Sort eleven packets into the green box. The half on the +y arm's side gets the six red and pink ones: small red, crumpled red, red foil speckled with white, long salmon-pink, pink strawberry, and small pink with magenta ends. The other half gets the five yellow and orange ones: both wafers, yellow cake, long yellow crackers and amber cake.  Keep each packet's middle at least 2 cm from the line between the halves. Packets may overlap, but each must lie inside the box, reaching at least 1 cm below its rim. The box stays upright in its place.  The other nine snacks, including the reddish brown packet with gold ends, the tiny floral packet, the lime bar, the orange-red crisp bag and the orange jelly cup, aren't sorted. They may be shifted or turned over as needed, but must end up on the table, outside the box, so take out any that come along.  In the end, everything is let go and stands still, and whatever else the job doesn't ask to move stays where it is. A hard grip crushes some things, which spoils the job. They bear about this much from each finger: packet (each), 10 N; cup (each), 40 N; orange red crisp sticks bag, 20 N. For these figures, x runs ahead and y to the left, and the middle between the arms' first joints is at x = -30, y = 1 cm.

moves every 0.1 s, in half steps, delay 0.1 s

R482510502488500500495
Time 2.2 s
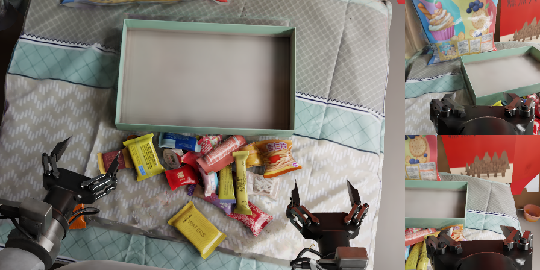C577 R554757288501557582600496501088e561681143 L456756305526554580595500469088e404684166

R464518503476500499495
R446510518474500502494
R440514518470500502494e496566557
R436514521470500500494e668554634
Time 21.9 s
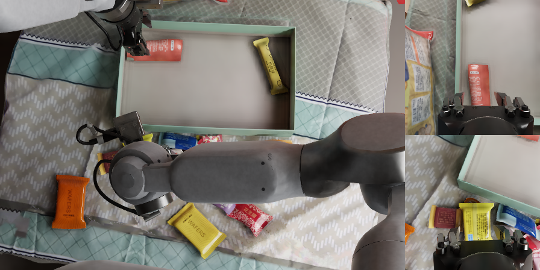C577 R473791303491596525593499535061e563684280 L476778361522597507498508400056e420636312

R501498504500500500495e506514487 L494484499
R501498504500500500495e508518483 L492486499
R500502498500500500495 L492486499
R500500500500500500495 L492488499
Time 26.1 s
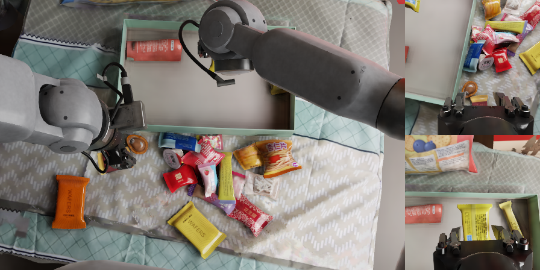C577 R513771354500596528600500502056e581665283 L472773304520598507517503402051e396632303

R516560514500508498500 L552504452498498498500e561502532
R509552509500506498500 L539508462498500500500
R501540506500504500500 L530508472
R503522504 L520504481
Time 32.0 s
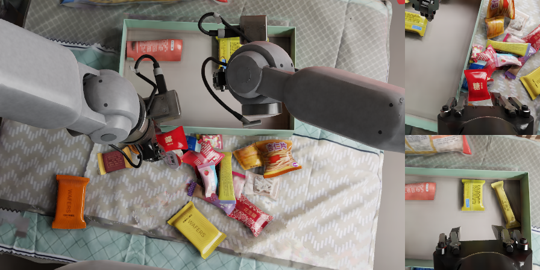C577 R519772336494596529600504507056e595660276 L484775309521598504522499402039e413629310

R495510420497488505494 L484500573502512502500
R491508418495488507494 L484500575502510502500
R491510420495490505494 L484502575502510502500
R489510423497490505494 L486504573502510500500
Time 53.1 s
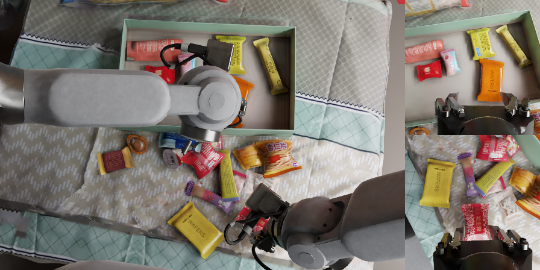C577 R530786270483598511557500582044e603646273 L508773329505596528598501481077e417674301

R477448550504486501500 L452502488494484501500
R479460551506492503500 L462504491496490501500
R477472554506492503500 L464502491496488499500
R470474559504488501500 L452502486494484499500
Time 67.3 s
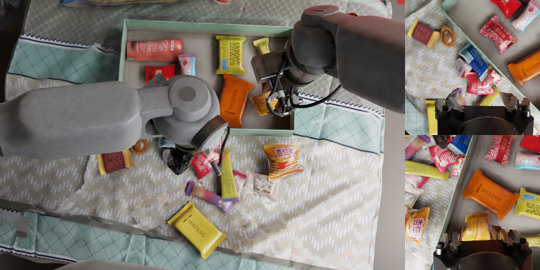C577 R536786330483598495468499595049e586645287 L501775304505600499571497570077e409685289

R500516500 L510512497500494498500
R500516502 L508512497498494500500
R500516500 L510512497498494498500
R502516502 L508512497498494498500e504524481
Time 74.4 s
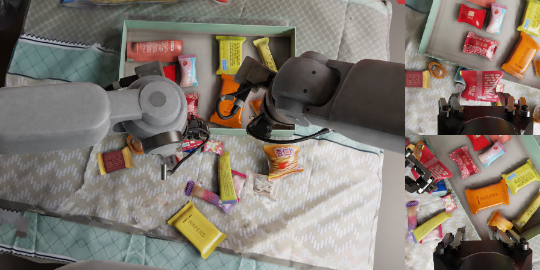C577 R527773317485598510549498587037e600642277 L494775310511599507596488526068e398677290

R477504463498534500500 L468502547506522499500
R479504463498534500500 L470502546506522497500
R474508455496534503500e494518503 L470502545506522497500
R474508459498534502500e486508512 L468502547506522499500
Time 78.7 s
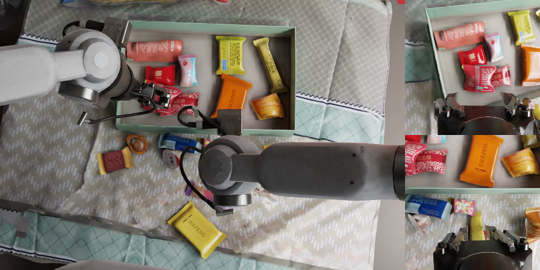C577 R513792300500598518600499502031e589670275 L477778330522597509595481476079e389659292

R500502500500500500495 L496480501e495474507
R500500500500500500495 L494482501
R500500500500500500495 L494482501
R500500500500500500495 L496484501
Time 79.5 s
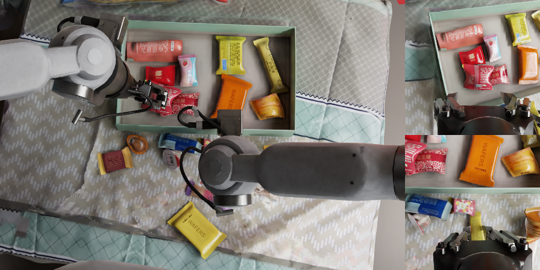C577 R513793300501598518600499502021e589670275 L476774330522597509595481476079e387655293

R500500500500500500508 L498496502
hold
hold
hold
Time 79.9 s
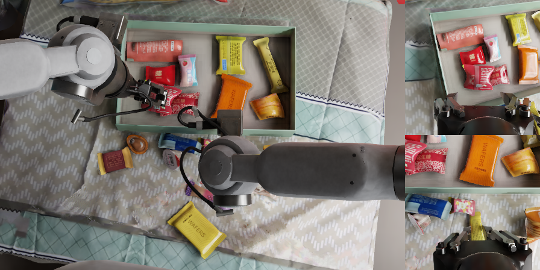C577 R513793300501598518600499502020e589670275 L476773330522597509595481476079e387655293

R501490490
R501482478
R513474466
R525468464
R535476461
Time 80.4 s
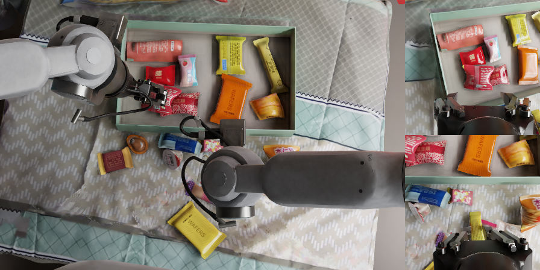C577 R515790294501598517600499502020e593669273 L476773330522597509595481476079e387655293

R537486459
R542494452e543496460
R538496452e542498456
R519500463
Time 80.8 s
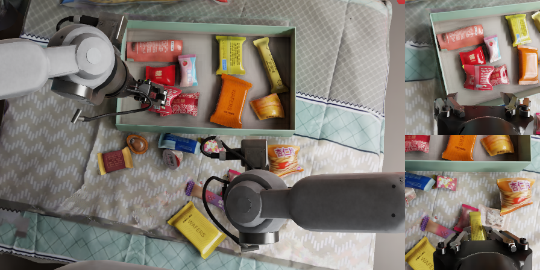C577 R524787285501598519600499502020e601667267 L476773330522597509595481476079e387655293

R516500470
R520498471
R523502464
R513500476
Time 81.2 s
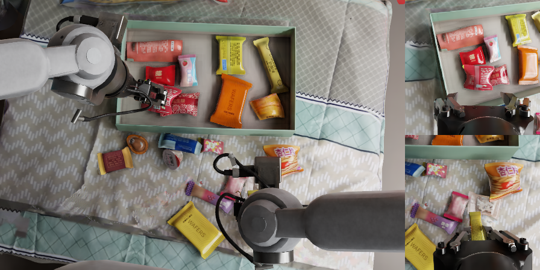C577 R528787279501598519600499502020e605666262 L476773330522597509595481476079e387655293

R510506485
R508510487
R508512487
R509512491
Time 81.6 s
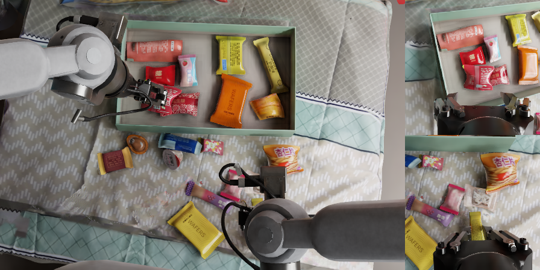C577 R530789276500598518600499503020e606666260 L476773330522597509595481476079e387655293

R509512493
R509512491
R509510491
R505506495
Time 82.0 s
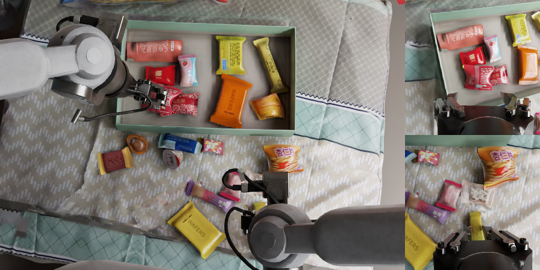C577 R531791274500598518600499503020e607667259 L476773330522597509595481476079e387655293

R504502499
hold
hold
R502500500500500500514 L512500486502500502495
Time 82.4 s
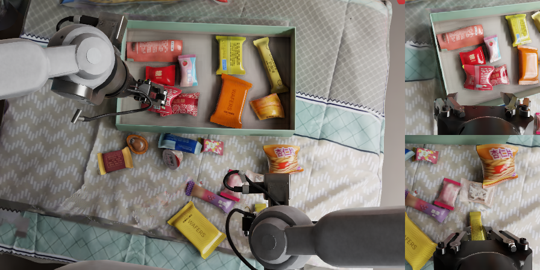C577 R531791274500598518600499503020e607667259 L476773330522597509595481476079e387655293

R502500500500500500512 L526500470503502504495
R500500500500500500508 L544500450500504502494
L547502443501504504494
R499484496 L544504441501504504494
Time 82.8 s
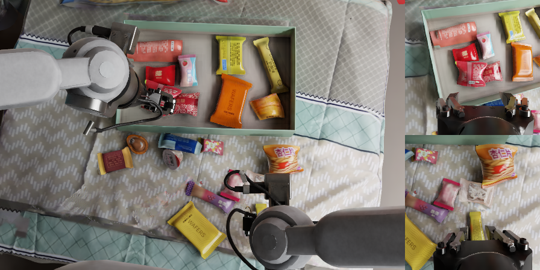C577 R532791274500598518600499502031e607667259 L481773325519597512596484476074e389656294

R499466494 L546504441503504504494
R497444494500496500500 L544504441503504506494
R498428500502490502500 L546502439501506504494
R506432497502478502500e533456475 L546502441501504504494
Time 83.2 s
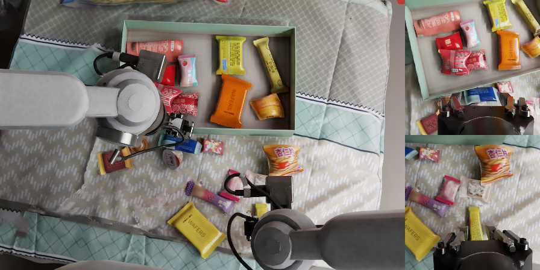C577 R532784271500599517600499504031e610663257 L490772315516598514596488474066e396660297

R517444492502470500500e536454469 L542504442503504504494e537538507
R529460490502470500500 L546504439503504504494e541540504
R539472489502468502500 L546502441501502504494
R550484485500468500500 L551500445501504504494
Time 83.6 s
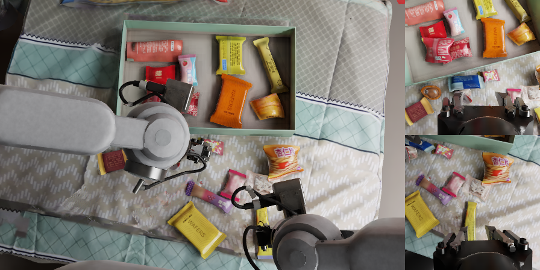C577 R536775268496598517597499526031e617654250 L498773304512598516596493472058e404666299

R553492487500470500500 L547500445503504504494
R553494489502470500500 L547502443503504504495
R555496488502470498500 L542504442503504504500
R532496496502482498500 L527504464
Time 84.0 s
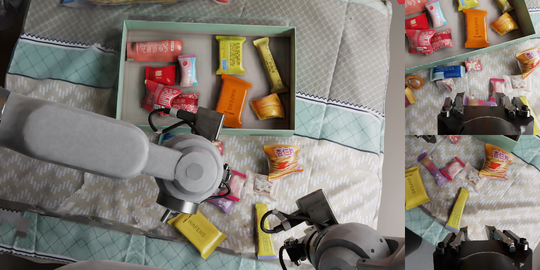C577 R547774263491598515587500549031e624644240 L507772295509598518596496471052e414671301

R528496500502486500500 L524506468500504502500
R530496498502480500500 L522508471
R538498497502484498500 L528510466500502502500
R523496503502490500500 L513510480e538496511
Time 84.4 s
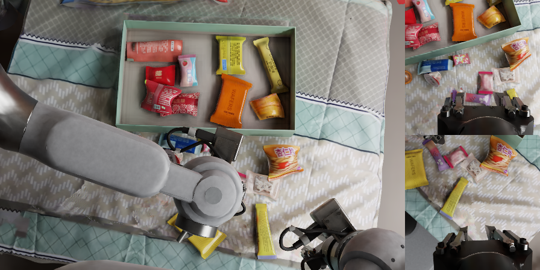C577 R553774260489598514580500560031e626639233 L512773288509598519595498469051e422675301

R521496505502492500500 L512514486500500502500e534492512
R519496505502490500500e501476504 L510516497503502504500
R521498503502492498500e499476510 L509516495
R517496508502492498500 L507516493
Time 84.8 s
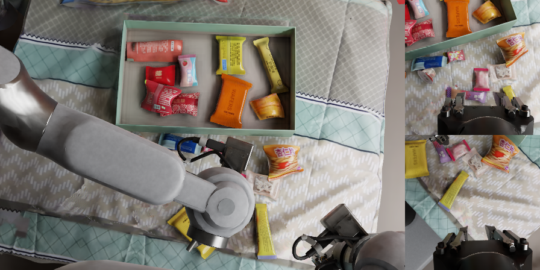C577 R557774259488598513575500566031e627636230 L515775286507598519595499468051e428675303

R515496506500492500500 L507516491502500502500
R517496506502492500500 L509516491e525502503
R519498505502492500500 L509514491e523500503
R513498504e496482517 L504510497
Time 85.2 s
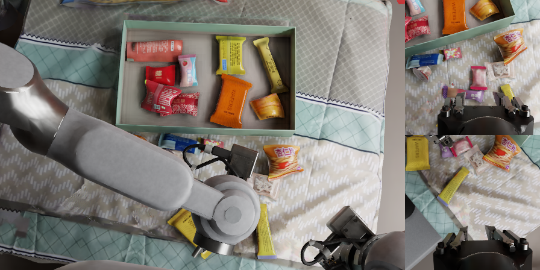C577 R559773258487598512571500571031e627633229 L516778284506598520595500468051e431676303

R508498511e495484523 L502506500
R504496512
R503496510
R501496510
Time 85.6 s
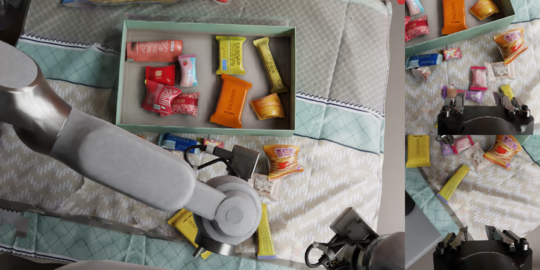C577 R560774257487598512570500572031e627632231 L516778284506598520595501468051e432676303

R501496510
R501498508
R501498506
hold
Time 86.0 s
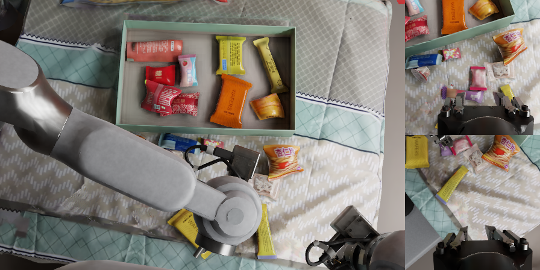C577 R560773258487598512570500572031e627631230 L517779284506598521595501468051e432676303

hold
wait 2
L501522508500498500500
L502540514500496500500
L497536510
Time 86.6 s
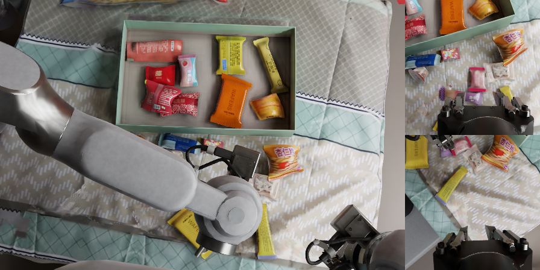C577 R560773259487598513570500572031e627631231 L517781285507598521595500469051e433677302

L499530506
L503528506
L499528506
L499522504e498522486
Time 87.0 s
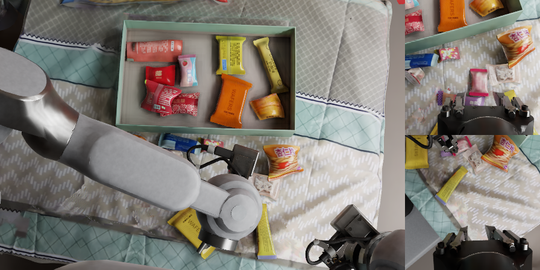C577 R560773259487598513570500572031e627631231 L517788287506598521595500470051e433680301

L499518504e496522484
L498510502
L499508506
L501512506
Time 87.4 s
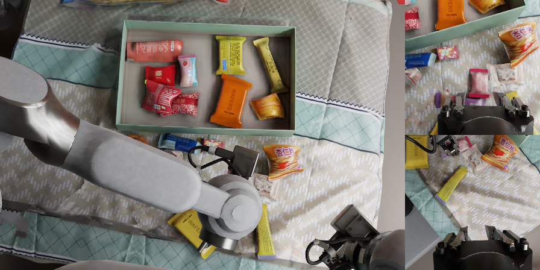C577 R560773259487598513570500572031e627631231 L518791287506598521595501470051e433682299

L499514504
L500512502
L500506500500500502495e497514490
L500502500500500502495e497512490
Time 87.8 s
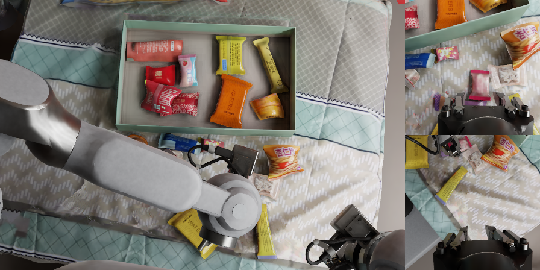C577 R560773259487598513570500572031e627631231 L518793288506598521595501470050e433683298

L500500500500498500495
L499500504500498500495
L498498502500500500495
L498498502500500500495
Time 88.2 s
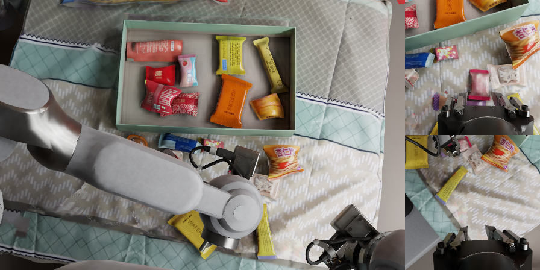C577 R560773259487598513570500572031e627631231 L518793288505598521595501470044e433685297

L498500502500500500495
L500500500500500500495
L500498500500500500495
L500498500500500500495
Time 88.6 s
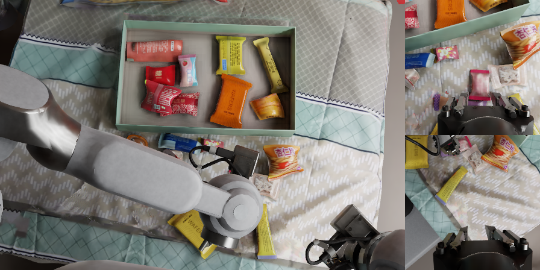C577 R560773259487598513570500572031e627631231 L518793288505598521595501470040e433685297

L500500500500500500495
L500500500500500500508
hold
hold
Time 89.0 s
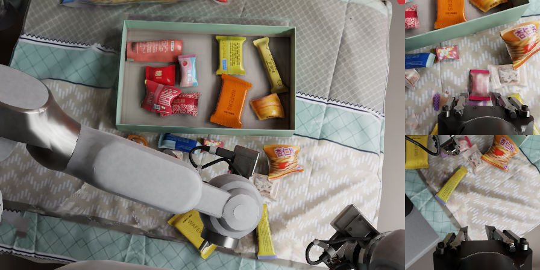C577 R560773259487598513570500572031e627631231 L518793288505598521595501470039e433685297

hold
L500478500
L500456500
L498440514
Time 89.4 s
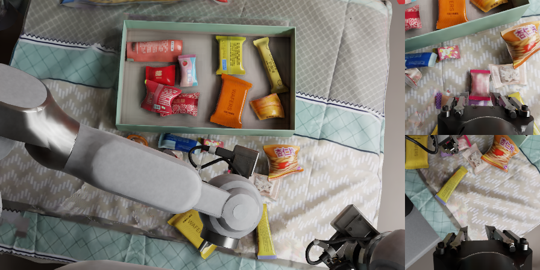C577 R560773259487598513570500572031e627631231 L517791287505598521595502470039e432684298

Re495490523 L491434525
Re494488529 L493452523
L488468534
L476474546500502500500
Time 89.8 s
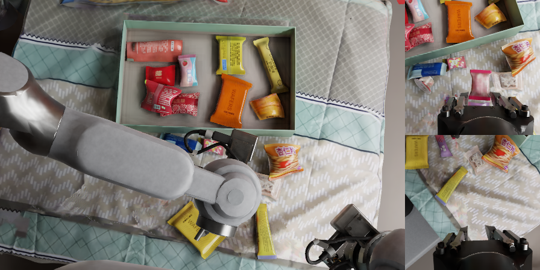C577 R560773259487598513570500572031e626630234 L515780292505598521595501470039e428678301

R480502499500500500540 L470478565
R458502502500500500540e481508567 L472482562500502498500
R435500497498500500529e473518580 L470490563
R431500497498498500510 L467492567502502500500
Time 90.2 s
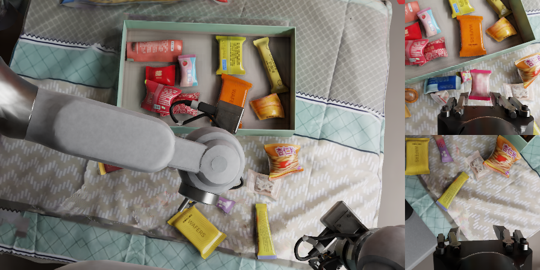C577 R556773261488598514570498571065e624632241 L510777303506598520595501468039e421672303

R427500496 L467496565
R431500495 L467498567
R431500495 L467500567500500502500
R431502497 L467500567
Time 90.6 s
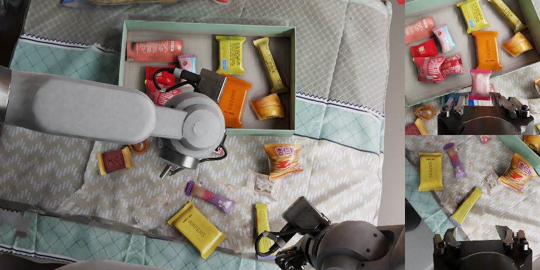C577 R542773263488598514570498571071e618638254 L503776315506598520594501466039e414667303

R431502497e453532567 L467498569502502500500e473492494
R431502497e450532565 L467498567e473494492
R433502499 L466502563
R436502501 L466502563
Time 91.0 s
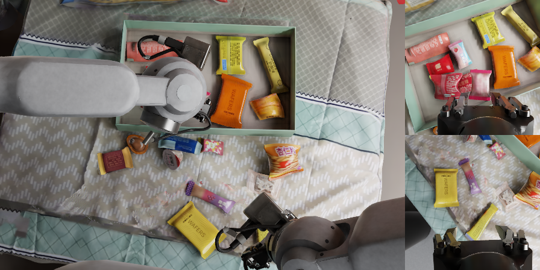C577 R527772264488598513570499572071e609645266 L497776327507598520594501465039e409664303

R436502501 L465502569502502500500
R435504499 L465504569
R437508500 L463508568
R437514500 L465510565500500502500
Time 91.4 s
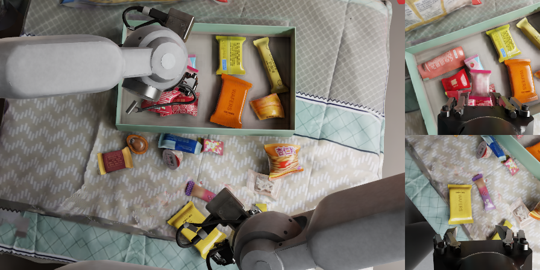C577 R514772265487598513570499572071e600653275 L491777340508598520593500463039e407661303

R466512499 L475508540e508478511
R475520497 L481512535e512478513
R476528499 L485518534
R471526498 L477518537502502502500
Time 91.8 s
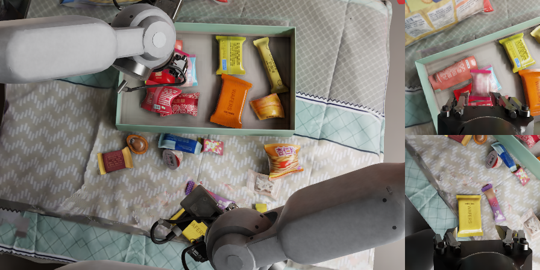C577 R505775267487598513570499572071e592658279 L486779349508598520593500463039e408658304

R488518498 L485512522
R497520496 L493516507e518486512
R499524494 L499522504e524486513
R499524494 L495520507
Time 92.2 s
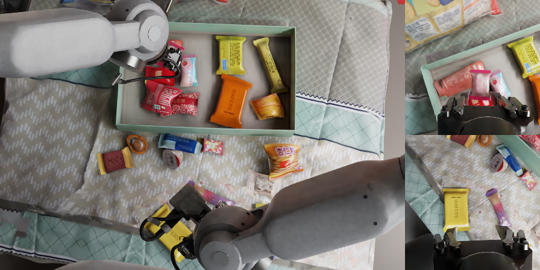C577 R501779268487598513570499572071e588662280 L484782352508598520593500462039e410657305

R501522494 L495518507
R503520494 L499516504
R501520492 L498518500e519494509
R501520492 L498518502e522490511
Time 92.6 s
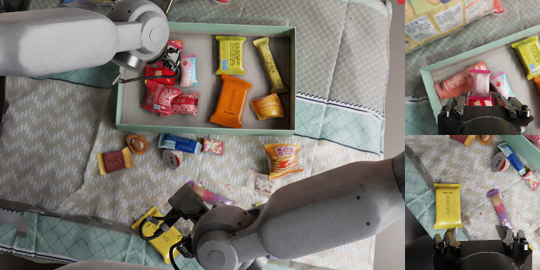C577 R501782268487598513570499572071e587664281 L484785353508598520593500462039e412657306

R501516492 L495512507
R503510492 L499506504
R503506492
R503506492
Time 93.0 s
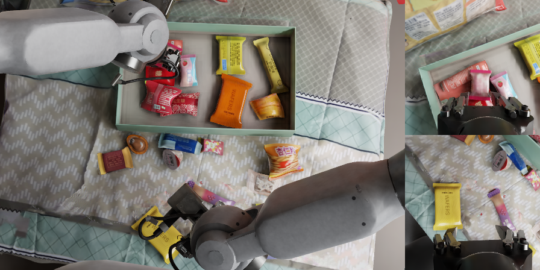C577 R501784268487598513570499572071e586665281 L483787354507598520593501462039e414656307

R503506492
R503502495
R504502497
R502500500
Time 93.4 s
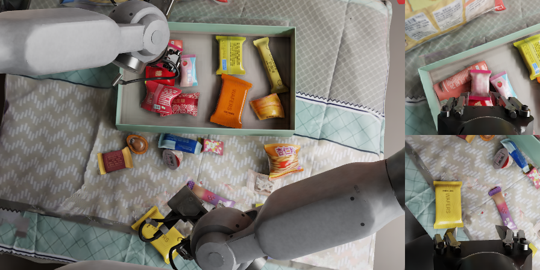C577 R501784267488598513570499572071e585665281 L483787354507598521593501462039e414656307

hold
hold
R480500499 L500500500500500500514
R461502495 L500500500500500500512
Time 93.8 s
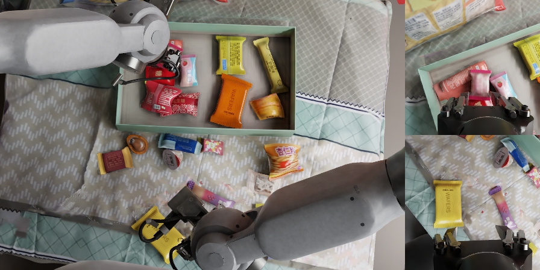C577 R501785267488598513570499572071e584666281 L483787354507598521593501462041e414656307

R446502491 L500498500500500500508
R446504489 L498494498e507482507
R444506489 L497470492e495466507
R448508491e470546488 L497450492
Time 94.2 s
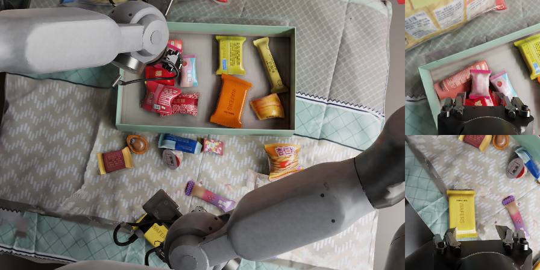C577 R490785266488598513569499572071e577670283 L483786353507598520593501463050e414654308

R469506494e488538484 L499460496
R483514496 L497466494
R488520500 L499466492
R488522498 L499466496e494468503
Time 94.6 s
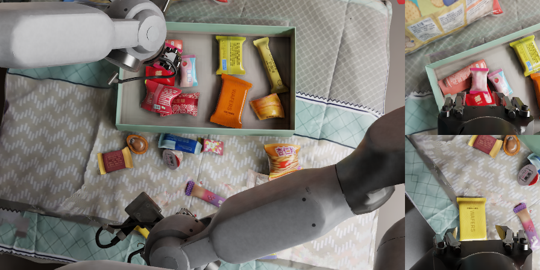C577 R484787265488598513570499572071e573676282 L482779352507598520593501462050e412649308

R492518499 L499472496e499470504
R494514499e500520486 L496478499
R495512497e504520483 L497484496
R497514496 L498492498
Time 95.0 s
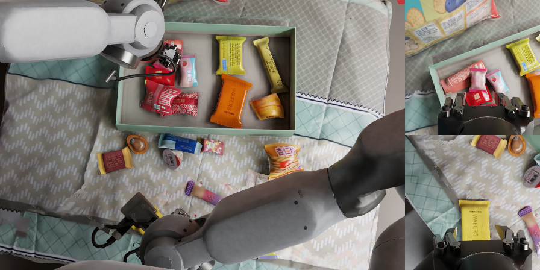C577 R483790266488598513569499572071e571679281 L483774351507598521593501462050e411644308

R500514500 L498496498
R498516500 Le509484505
R498514498 Le511480507
R499508496500502500495
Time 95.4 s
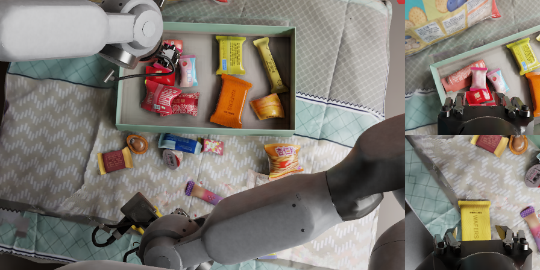C577 R482792266488598513570499572071e571680279 L482773351507598520593501463050e411643309

R499504496500502500495
R499502496500500500495
R500502498500500500495
R499502496500500500495
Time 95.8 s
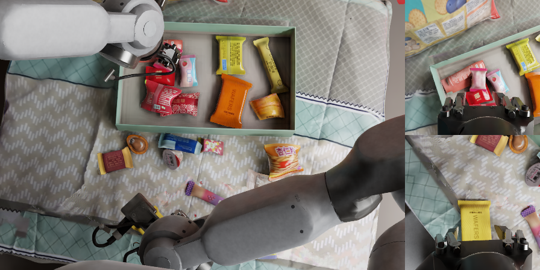C577 R482793266488598514570499571066e571681279 L482773351507598521593501462050e411642309

R497502496498500500495
R498500498498500500495
R500500500500500500495
R500500500500500500495
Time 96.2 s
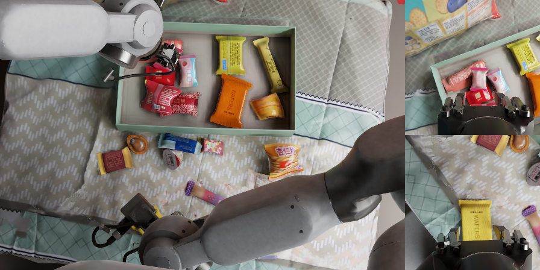C577 R482793266488598513570499571060e570681279 L482773351507598521593501462050e411641309

R500500500500500500495
R500500498500500500495
R500500498500500500495
R500500500500500500508
